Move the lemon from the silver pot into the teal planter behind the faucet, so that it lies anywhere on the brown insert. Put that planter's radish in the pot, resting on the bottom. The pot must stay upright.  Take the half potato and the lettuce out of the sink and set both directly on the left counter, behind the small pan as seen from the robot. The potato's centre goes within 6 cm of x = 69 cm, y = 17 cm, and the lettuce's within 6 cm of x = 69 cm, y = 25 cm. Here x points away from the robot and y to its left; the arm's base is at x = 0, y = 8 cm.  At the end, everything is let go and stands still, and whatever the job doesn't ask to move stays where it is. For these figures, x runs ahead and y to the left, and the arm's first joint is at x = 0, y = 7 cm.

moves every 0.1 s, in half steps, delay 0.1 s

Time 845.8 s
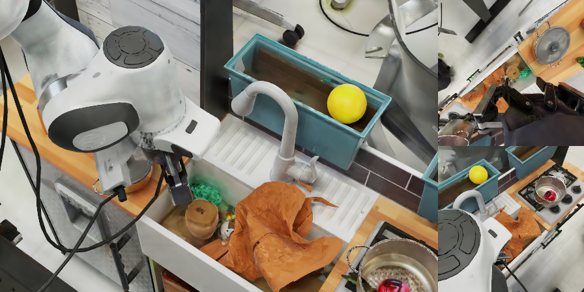C554 R484719391510599509471494596075e422567341

R537530498507504496500
R536526502507504496500
R535526507507504496500
R536524509507504496500
R538526510507504496500
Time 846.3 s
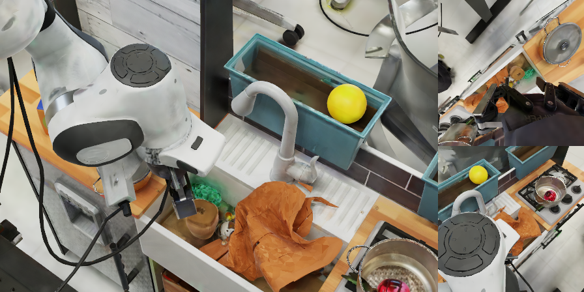C554 R486723387510599510473493596075e426569341

R535522513507504496500
R533520514507502496500
R530516517507502496500
R528514517507502496500
R528512517507502496500
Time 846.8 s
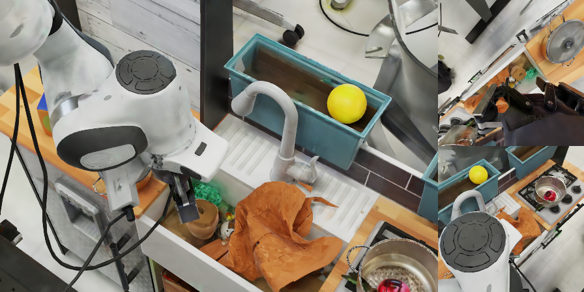C554 R487724386509599510474493596075e428570340

R528512517507502496500
R525512514505502496500
R519512507
R510508506
R503502503
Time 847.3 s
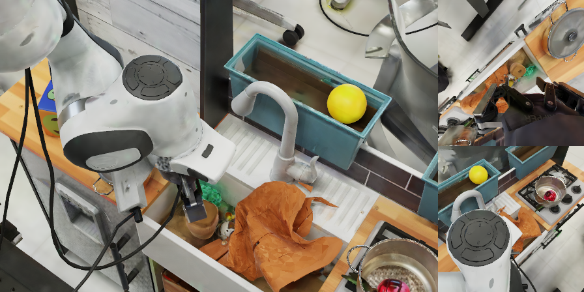C554 R491726388511599512474491596075e430573340

R497498503
R496496501
R496494499
R497496497
R497496497
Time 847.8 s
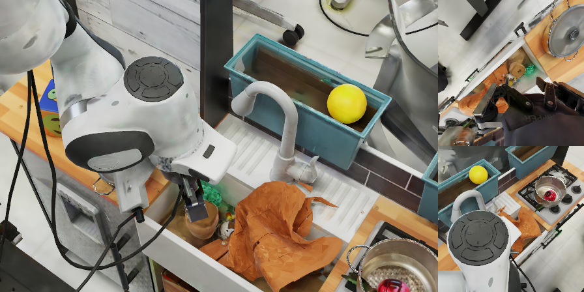C554 R491726389511599513474490596075e430573341

R497496497
R497496497
R497496497
R497496497
R497496497
R497496497
R497496497
R497496497
R497496497
R499496496
R499496496
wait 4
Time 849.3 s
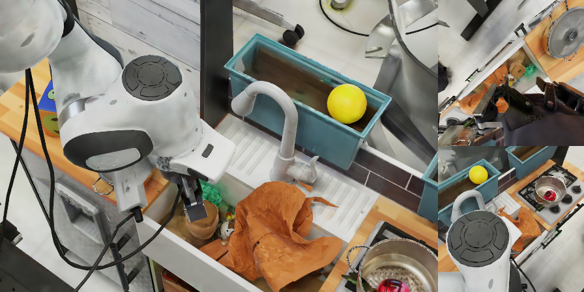C554 R491726388511599513474491596075e430573341

hold
R503526503
R506550507
R507574510
R511594518
R514580521
R519580524
R523574525
